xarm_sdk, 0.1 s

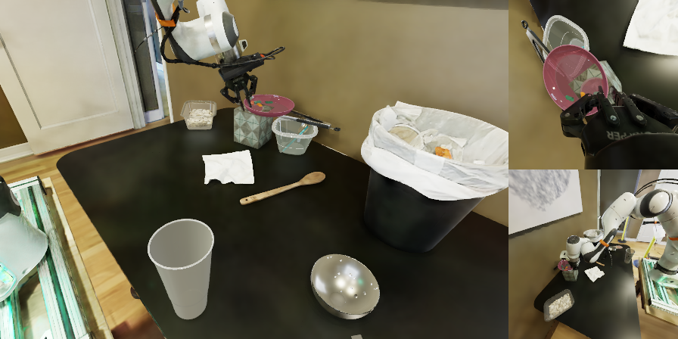R 714 226 153, 34 -11 -94, -88 31 -35, 24. Camera 127 -486 497, 56 62 -56, 76 -65 5
arm.set_servo_cartesian([714.3, 226.4, 152.8, -159.2, 0.4, -109.4])
arm.set_gripper_position(228)

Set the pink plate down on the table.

arm.set_servo_cartesian([713.3, 226.2, 152.8, -159.3, 0.5, -109.8])
arm.set_gripper_position(225)
